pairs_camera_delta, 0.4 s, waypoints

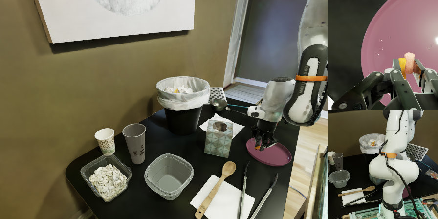R 469 183 791, 3 88 48, 30 45 -84, 20. Camera 566, -3 -88 -47

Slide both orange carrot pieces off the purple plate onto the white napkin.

position x=-5 y=-37 z=-15 rotation rx=-0.2 ry=+0.4 rz=+0.2 grip=-20
